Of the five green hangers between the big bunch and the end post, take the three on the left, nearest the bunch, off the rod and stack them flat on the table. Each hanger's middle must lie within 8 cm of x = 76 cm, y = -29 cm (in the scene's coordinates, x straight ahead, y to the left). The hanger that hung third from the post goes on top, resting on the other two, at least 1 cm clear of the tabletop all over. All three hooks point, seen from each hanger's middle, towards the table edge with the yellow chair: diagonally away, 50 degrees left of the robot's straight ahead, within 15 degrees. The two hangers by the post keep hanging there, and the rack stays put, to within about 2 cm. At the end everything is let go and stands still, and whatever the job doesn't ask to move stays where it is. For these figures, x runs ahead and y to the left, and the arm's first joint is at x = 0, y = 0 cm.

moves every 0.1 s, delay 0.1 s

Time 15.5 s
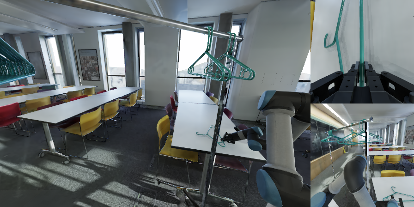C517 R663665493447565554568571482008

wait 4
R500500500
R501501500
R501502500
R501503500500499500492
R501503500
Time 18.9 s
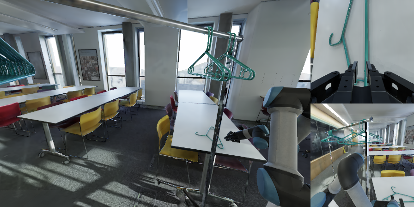C517 R669657488446565554569571484016

R518418463505507504500
R511412464507510506500
R500406464510514509500
R492401464512517512500
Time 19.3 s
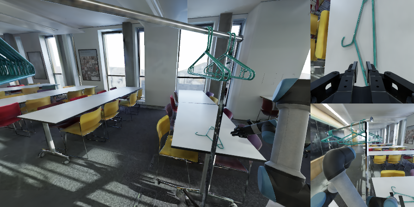C517 R675638479447561559566573483016

R482399463514519514500
R476397462516520516500
R469398461517520517500
R465399459518519519500
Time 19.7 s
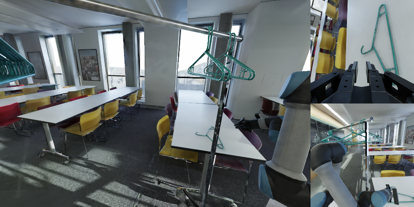C517 R671614471452548573555582483016

R462401457518518520500
R460404454519516521500
R459408452519514521500
R458412450520512522500
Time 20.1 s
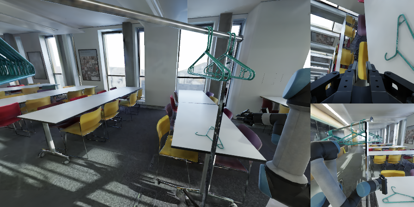C517 R663589462458529586539591489016

R457417448520510522500
R457420446520508523500
R456425444521505524500
R456428442522503524500
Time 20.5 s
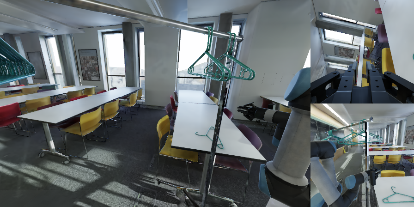C517 R653568450463506593521598502016

R454432440523499525500
R452434437524497526500
R447439435524492527500
R444443434524488528500
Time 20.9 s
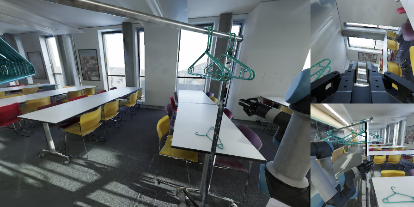C517 R643551436466481592501598520016

R438450435523483528500
R435456436522479527500
R428463437520475526500
R422469437518471526500
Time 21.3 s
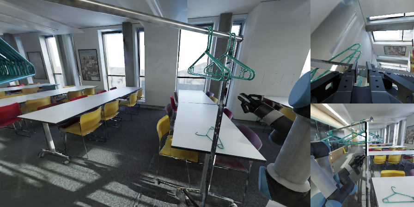C517 R628539421463456582476590537016

R417475435515469525500
R414480432513467524500
R415485428510468523500
R416488425508468522500
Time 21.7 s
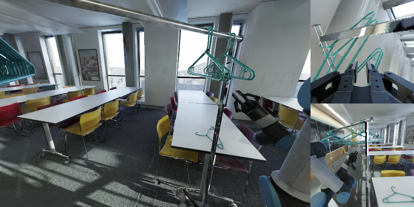C517 R609532406455437564449576539016

R419490421506469521500
R421490419505469520500
R427490419504471518500
R432489420503473517500
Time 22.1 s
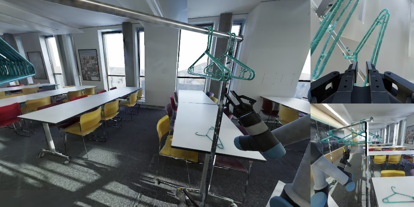C517 R589529388453426547428563527016

R442489428502477514500
R450488436501480512500
R461489449501484510500
R470490459501487508500
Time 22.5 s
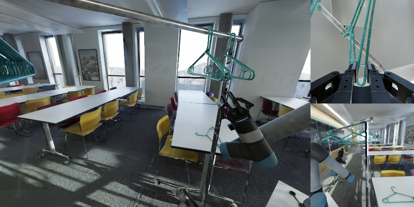C517 R574526370454419536416553513016

R480493473500492505500
R488496483500495503500
R494498491500497502500
R497499496
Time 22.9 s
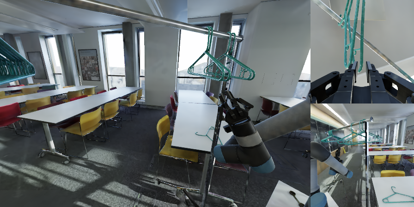C517 R568525362455416532413549506016

R498499498
hold
hold
hold
